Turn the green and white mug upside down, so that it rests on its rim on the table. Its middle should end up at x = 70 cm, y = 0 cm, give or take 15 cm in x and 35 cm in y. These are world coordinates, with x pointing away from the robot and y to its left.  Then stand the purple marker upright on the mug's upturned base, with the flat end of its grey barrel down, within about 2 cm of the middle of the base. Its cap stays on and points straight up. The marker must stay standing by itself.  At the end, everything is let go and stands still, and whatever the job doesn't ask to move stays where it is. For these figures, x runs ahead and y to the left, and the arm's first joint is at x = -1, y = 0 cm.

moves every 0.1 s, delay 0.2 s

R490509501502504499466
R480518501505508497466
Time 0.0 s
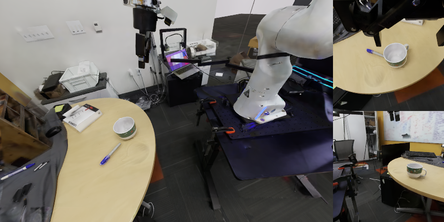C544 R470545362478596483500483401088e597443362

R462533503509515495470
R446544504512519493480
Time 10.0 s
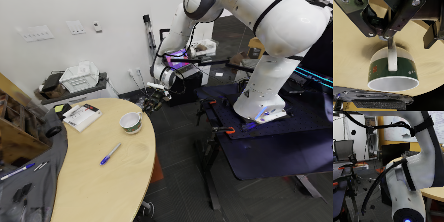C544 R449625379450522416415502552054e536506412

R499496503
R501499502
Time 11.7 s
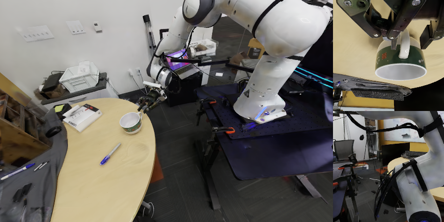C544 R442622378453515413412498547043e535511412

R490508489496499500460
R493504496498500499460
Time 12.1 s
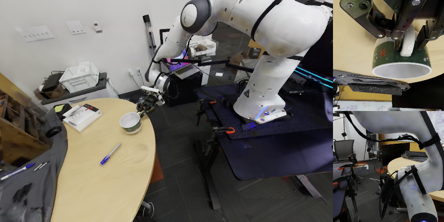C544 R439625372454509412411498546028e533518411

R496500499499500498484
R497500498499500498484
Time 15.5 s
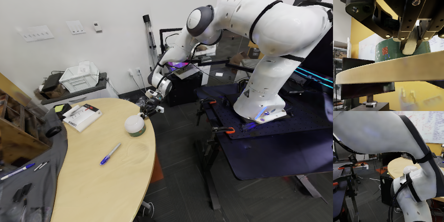C544 R443630371456508411589496455016e542528420

R497501501504501503490
R498500501503501503490
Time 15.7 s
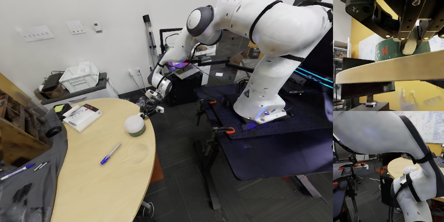C544 R442630371456509411589496455016e542528420

R499500501502501502490
hold
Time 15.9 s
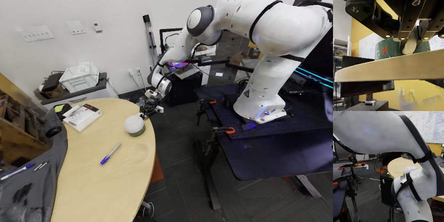C544 R442631371455510411589498455016e542528420

R502499500
R503498499
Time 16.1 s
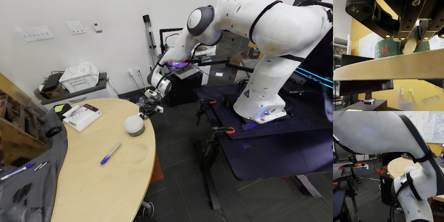C544 R441631371455510411589499454016e543528420

R502498499
R502499499
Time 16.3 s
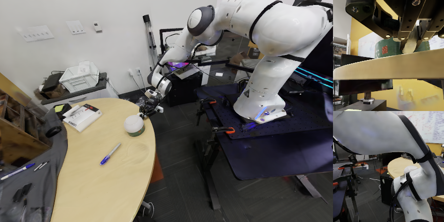C544 R441631371454510412589499454016e543528421

R502499499
R502499499
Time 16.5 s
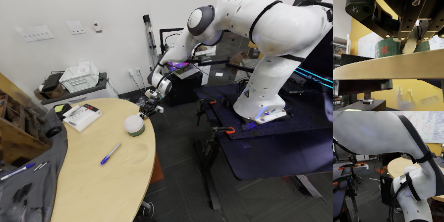C544 R441631371454510412589500454016e543528421

R502501499500499500538
R502503499500499500538
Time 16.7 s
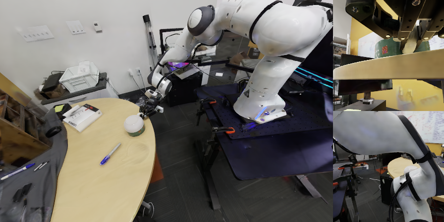C544 R441631371454510412589500454016e543528421

R502503499500499500537
R502503499500499500527
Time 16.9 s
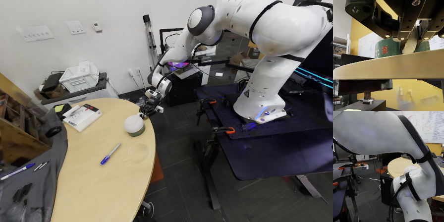C544 R441631371454510412589500454022e543528421

R506496509500499499518
R511488518500499499508
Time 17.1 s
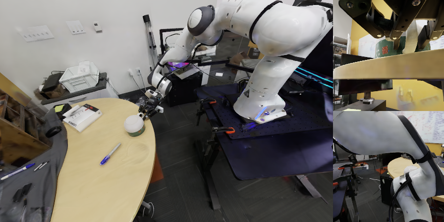C544 R441631371454510412589501454041e543528421

R515473526507499495500e517460511
R519458531513499492500e519431509
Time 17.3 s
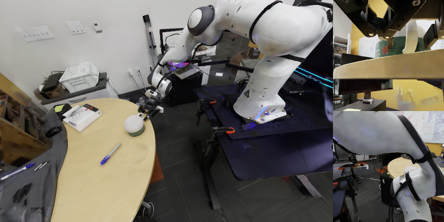C544 R442631372454510412589501454054e544528421

R517447525524499485500
R516441516533499479500
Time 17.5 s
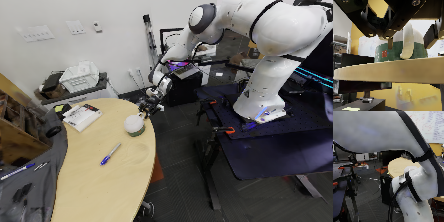C544 R443629376454512412588502453054e545525423

R511445498539498475500
R508449485543498473500
